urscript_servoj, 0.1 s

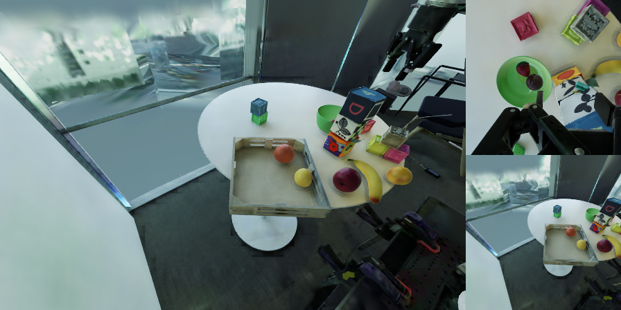R joints -68 7 38 -111 -1 117 -83, 503 -292 284, 2 2 -100, -83 56 -1, 64. Camera 315 438 493, 58 -39 -72, -55 -83 0
servoj([-1.1846, 0.1176, 0.6695, -1.9292, -0.0229, 2.0356, -1.4489])
rq_move(69)

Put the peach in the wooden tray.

servoj([-1.2302, -0.0982, 0.6558, -2.1358, 0.0989, 2.0595, -1.5456])
rq_move(70)
